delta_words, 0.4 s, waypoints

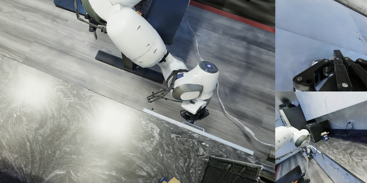R 255 964 92, 2 88 -47, 100 -1 4, 0. Camera 823, 0 97 24, 100 0 0

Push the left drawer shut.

R left 16 down 13 near 38 tipaway 1 ccw 1 tipleft 1 close 1
